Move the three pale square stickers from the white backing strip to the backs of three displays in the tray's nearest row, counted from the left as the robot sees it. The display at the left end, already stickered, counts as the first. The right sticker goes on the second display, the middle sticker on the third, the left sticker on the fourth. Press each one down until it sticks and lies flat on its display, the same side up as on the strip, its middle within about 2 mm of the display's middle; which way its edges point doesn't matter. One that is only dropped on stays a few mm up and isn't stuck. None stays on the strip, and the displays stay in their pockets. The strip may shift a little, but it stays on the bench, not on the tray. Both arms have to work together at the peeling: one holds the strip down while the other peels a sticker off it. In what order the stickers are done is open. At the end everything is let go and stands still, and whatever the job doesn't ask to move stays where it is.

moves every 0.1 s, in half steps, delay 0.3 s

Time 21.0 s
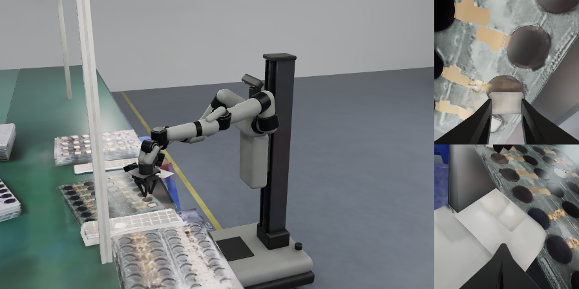C519 R421684711492544411405469493000e470677829 L426686658499600500559500581028e500622709

L501512496
L502520494
L502516494
L504516495
L503514497
L501512498
L503512499
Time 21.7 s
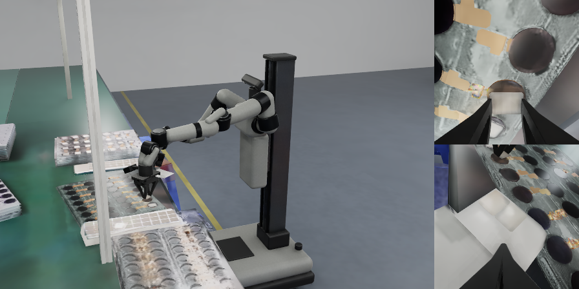C519 R421684711492544411405469493000e470677829 L426688657499600499559501580028e500623709

L503514497
L503510497
L505510498
L503500499501498498514
L503496499501500498510
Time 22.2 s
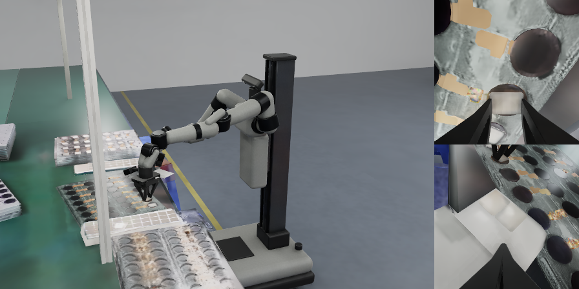C519 R421684711492544411405469493000e470677829 L426690657499600499559501580028e500624708

L504500499503500499508
L504500499
hold
L505500498
L504502499
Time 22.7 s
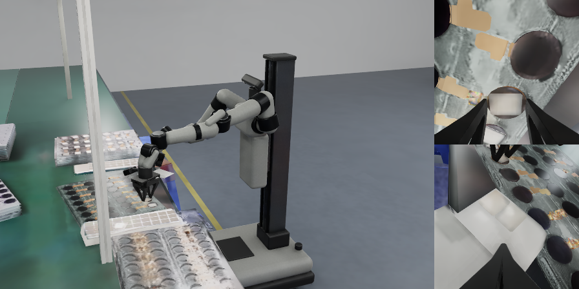C519 R421684711492544411405469493000e470677829 L425691657499600499560502580038e500624708

L504500499
hold
hold
hold
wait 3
L497474503
